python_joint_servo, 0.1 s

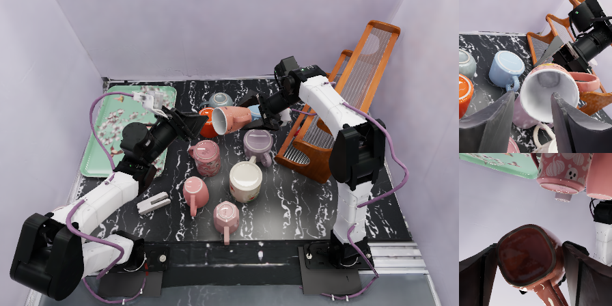R joints 18 119 109 -65 -47 95, 378 -23 205, -6 74 -67, -94 -26 -20, 68. L joints -20 69 34 40 19 -32, 339 106 266, 78 -62 10, -57 -64 52, 40. Camera -126 17 852, 51 0 -86, -1 -100 -1
right.servo_j([0.321, 2.076, 1.897, -1.131, -0.822, 1.662])
right.gripper.move(0.068)
left.servo_j([-0.342, 1.198, 0.598, 0.689, 0.335, -0.564])
left.gripper.move(0.040)

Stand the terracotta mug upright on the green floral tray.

right.servo_j([0.325, 2.083, 1.910, -1.143, -0.897, 1.658])
right.gripper.move(0.028)
left.servo_j([-0.342, 1.198, 0.597, 0.689, 0.335, -0.562])
